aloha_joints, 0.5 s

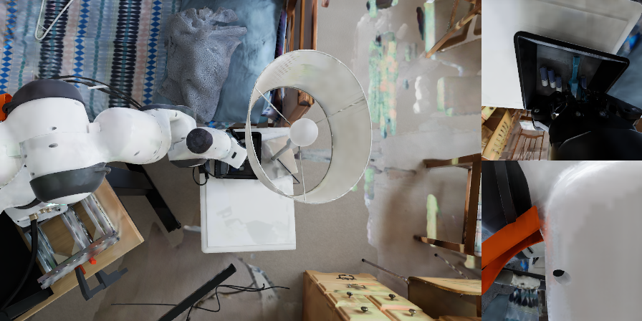R joints -18 51 -1 -117 5 188 -1, 592 -212 114, 31 -12 -94, 37 93 0, 22. Camera 501 -345 1230, 6 9 -99, 84 -54 0
[-0.316, 0.895, -0.018, -2.036, 0.088, 3.277, -0.021, 0.25]

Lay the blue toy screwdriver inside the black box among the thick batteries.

[-0.322, 0.909, -0.017, -2.012, 0.069, 3.275, -0.017, 0.40]
